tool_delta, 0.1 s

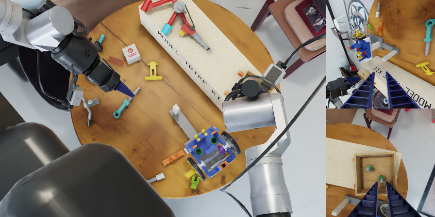R 244 1110 203, 23 92 33, 82 0 -58, 19. L -90 1093 218, 59 69 -42, -43 71 57, 25. Camera 1312, 0 99 16, 100 0 0

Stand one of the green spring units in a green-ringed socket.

R500500504500500500501 L500500500500500500499
